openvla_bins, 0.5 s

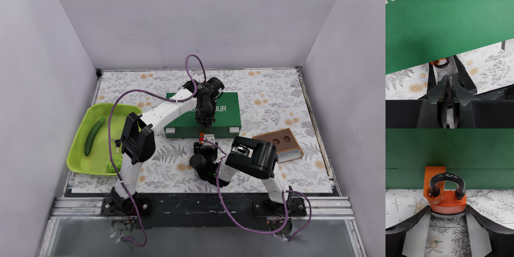R 58 74 1066, 1 -73 68, 100 -1 -3, 48. L 63 -13 975, 22 30 93, 96 11 -27, 4. Camera 972, -3 -51 -86

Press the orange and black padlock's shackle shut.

128 128 128 128 128 128 6 130 136 133 119 109 119 11
